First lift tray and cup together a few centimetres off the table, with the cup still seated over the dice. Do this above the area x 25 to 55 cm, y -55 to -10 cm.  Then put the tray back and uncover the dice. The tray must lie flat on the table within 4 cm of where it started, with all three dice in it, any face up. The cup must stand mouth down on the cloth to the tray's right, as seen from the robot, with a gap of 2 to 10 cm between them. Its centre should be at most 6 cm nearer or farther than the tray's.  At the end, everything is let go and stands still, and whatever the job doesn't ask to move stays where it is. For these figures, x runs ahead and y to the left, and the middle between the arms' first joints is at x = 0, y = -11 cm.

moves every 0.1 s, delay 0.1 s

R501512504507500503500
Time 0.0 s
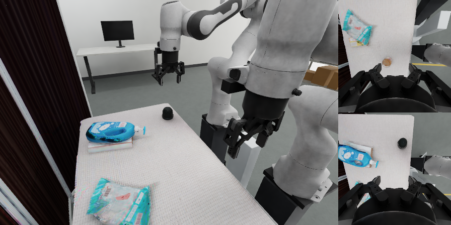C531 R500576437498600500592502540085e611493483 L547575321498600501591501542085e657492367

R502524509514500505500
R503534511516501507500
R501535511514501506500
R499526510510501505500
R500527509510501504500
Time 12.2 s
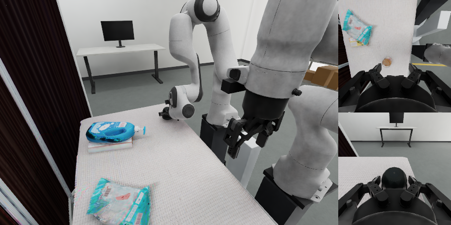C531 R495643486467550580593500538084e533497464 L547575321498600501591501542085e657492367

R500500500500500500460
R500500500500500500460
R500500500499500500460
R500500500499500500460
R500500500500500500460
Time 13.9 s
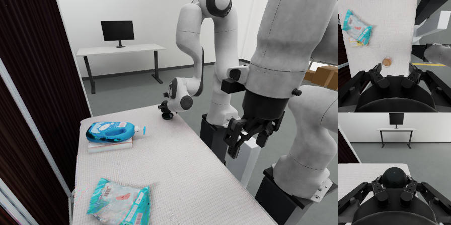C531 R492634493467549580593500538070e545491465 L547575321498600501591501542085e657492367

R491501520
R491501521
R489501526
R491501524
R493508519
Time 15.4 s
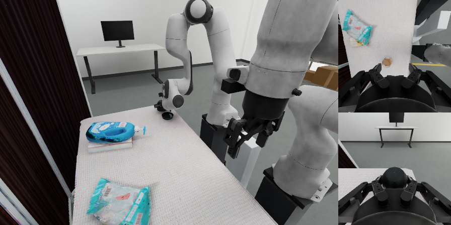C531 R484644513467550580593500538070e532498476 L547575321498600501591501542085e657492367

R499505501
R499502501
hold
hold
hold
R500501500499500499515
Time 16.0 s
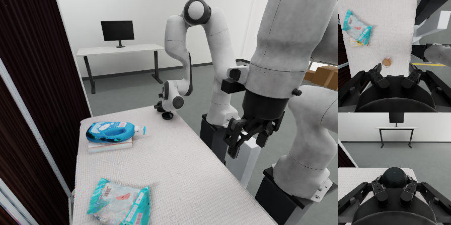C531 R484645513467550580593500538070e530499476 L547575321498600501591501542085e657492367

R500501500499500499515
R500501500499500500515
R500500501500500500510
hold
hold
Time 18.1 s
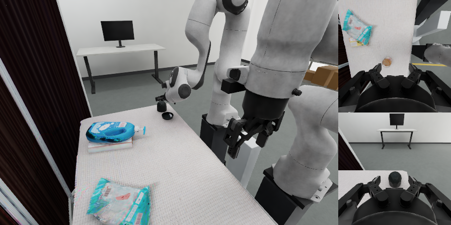C531 R490622496467550580592500538085e563485464 L547575321498600501591501542085e657492367

hold
hold
hold
hold
hold
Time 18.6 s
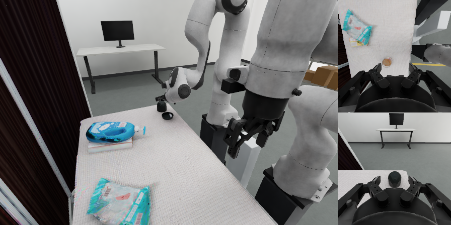C531 R490623497467550580593500538085e562485464 L547575321498600501591501542085e657492367

hold
hold
hold
hold
hold
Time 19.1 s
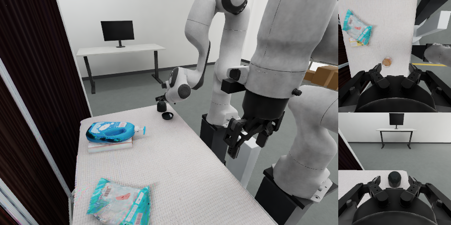C531 R491623497467550580593500538085e562485464 L547575321498600501591501542085e657492367

hold
hold
hold
hold
hold
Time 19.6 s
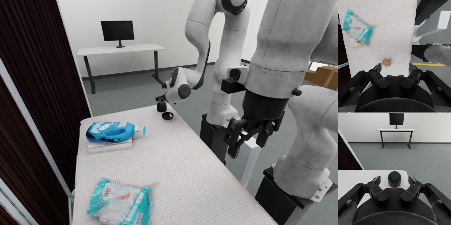C531 R491623497467550580593500538085e562485464 L547575321498600501591501542085e657492367

done
